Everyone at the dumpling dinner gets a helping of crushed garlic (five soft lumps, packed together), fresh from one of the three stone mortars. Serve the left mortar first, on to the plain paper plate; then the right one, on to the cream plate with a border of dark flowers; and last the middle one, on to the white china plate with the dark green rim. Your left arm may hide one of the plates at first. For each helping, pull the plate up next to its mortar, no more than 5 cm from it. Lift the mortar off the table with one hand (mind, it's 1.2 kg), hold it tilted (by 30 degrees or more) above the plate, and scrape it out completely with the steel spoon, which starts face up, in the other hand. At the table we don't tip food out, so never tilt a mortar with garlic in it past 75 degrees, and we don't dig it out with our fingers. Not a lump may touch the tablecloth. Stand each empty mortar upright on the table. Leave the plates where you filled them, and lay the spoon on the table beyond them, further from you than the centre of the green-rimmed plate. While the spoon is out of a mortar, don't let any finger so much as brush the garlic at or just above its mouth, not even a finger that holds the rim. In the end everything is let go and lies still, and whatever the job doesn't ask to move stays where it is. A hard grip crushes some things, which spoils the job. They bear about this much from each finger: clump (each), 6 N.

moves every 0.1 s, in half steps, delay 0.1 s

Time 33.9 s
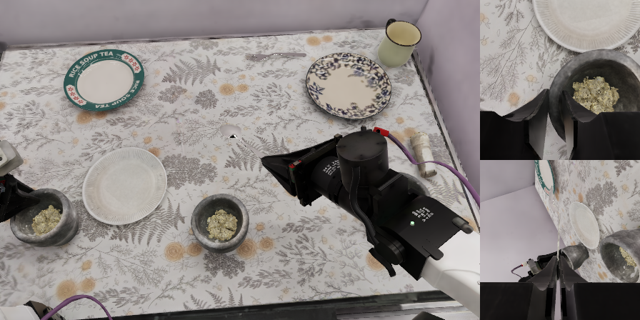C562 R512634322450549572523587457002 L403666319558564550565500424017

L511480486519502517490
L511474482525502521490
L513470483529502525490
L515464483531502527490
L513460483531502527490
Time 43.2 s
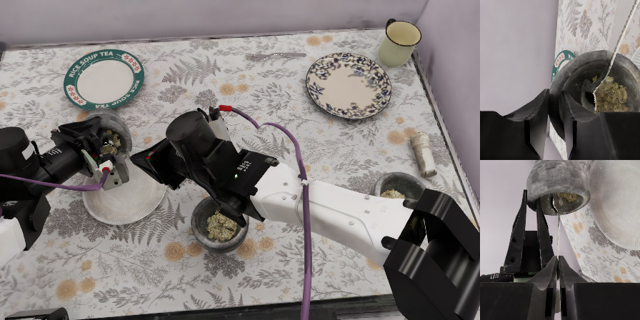C562 R454645329432549555535587465002 L435649349554529579512591459016

R509498516 L499452514524500501490
R509498518496502498499 L499452514524500501490
R509500522490500496499 L499452516524500501490
R509502524480500493499 L499452516524500501490
R509510518470496491499 L499452516524500501490
R511518515464498488499 L501452514524502501490
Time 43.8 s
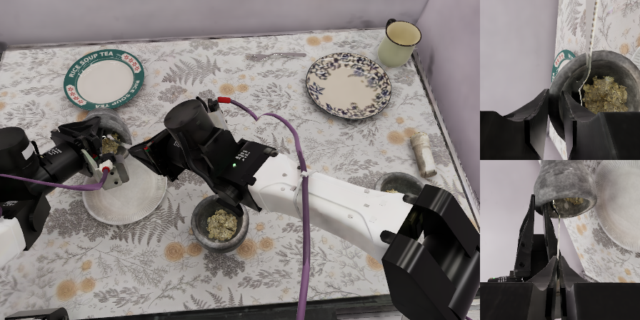C562 R453642332432551552535586462002 L435649350554529579512590459016

R515520515461500486499 L501450514524502501490
R517524513459502484499 L501450514524502501490
R517526513459504482499 L501450514524502501490
R518528511457504482499 L501450514524502501490
R520530511457504480499 L501450514524502501490
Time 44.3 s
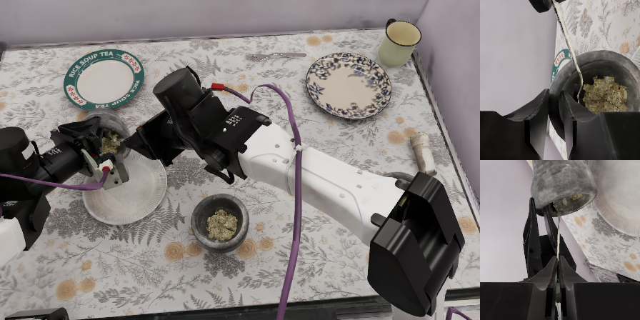C562 R451640335434563540540575448002 L435649350553529580512590459016

R520532509455506480499 L501452514524502501490
R520534507455506478499 L501452514524502501490
R524538501457508478499 L501450514524502501490
R526542497461508476499 L501450514524502501490
R531544489467506478499 L501452514524502501490
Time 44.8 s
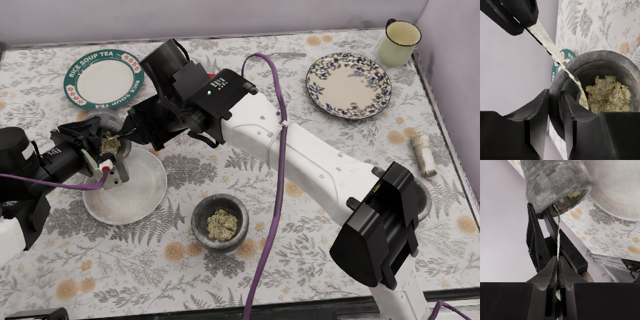C562 R450639337439574528544561434002 L435649350554529579512590459016

R531544483473504481499 L501450514524502501490
R533540477479502483499 L501452514524502503490
R531534475483502485499 L499452516524500503490
R527528471484500489499 L495452516526498503490
R530526465485500487499 L495452516526498503490
